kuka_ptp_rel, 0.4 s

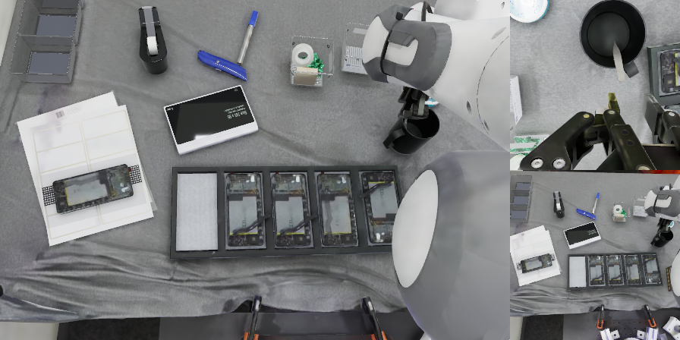R joints 1 20 -16 -120 2 139 -99, 563 -167 178, -1 -8 -100, -99 15 0, 31. Camera 154 182 899, 35 -7 -93, -1 -100 7

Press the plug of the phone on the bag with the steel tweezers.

PTP_REL {A1 -1.58, A2 2.12, A3 0.87, A4 0.46, A5 0.72, A6 1.81, A7 -2.66}
GRIP(32.4)
